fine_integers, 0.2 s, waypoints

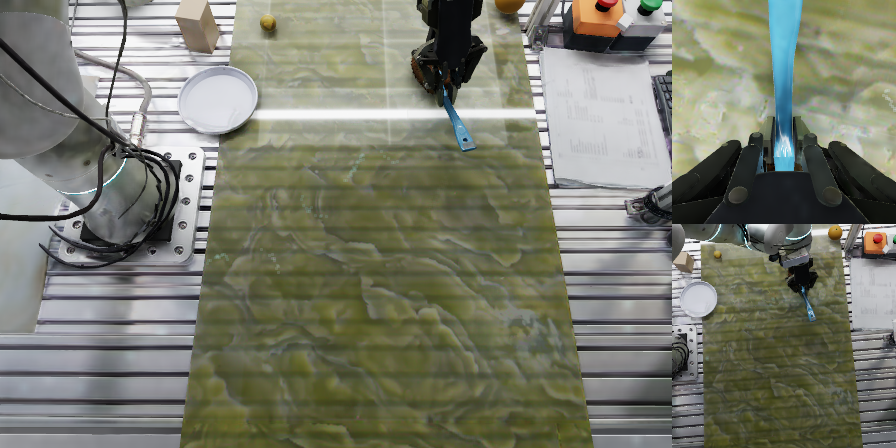R 555 198 35, 10 -39 -92, -97 -23 -1, 15. Camera 362 -314 721, -1 36 -93, 100 1 -1
55455,19801,3513,22347,-17783,4822,1465

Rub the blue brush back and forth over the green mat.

43726,19587,3325,22401,-17563,4769,0
